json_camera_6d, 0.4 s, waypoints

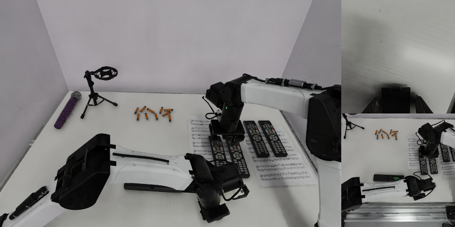R 188 108 765, -1 73 68, -100 1 -2, 62. L 139 301 660, 30 66 69, 28 63 -72, 46. Camera 670, 2 -76 -65
{"right": {"position": [0.188, 0.108, 0.765], "rotation": [0.024, 0.681, -0.732, -1.000, 0.010, -0.023], "gripper": 0.062}, "left": {"position": [0.139, 0.301, 0.660], "rotation": [0.911, -0.412, -0.010, 0.278, 0.632, -0.723], "gripper": 0.046}}

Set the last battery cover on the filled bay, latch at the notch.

{"right": {"position": [0.188, 0.108, 0.765], "rotation": [0.024, 0.681, -0.732, -1.000, 0.010, -0.023], "gripper": 0.062}, "left": {"position": [0.138, 0.302, 0.660], "rotation": [0.915, -0.405, -0.006, 0.276, 0.635, -0.722], "gripper": 0.025}}
